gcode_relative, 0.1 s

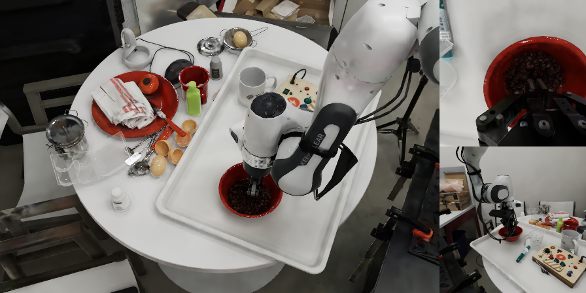R 534 117 58, 3 0 -100, -26 97 0, 6. Camera 321 713 1148, 26 -51 -82, -89 -45 -1

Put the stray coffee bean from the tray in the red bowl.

G91 G1 X0.2 Y0.1 Z-2.7 A0.0 B0.0 C0.0 S0.0
